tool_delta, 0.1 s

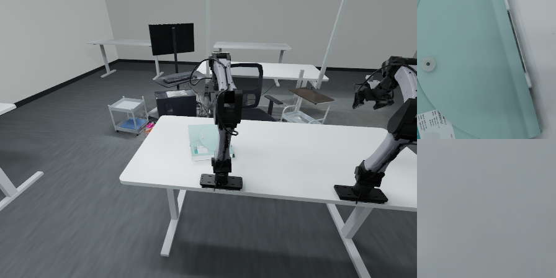R 749 399 887, 4 88 48, 100 0 -9, 94. L 58 398 967, 7 88 46, 99 -2 -13, 94. Camera 715, 0 55 83, 100 0 0

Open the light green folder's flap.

L497492517498498508460
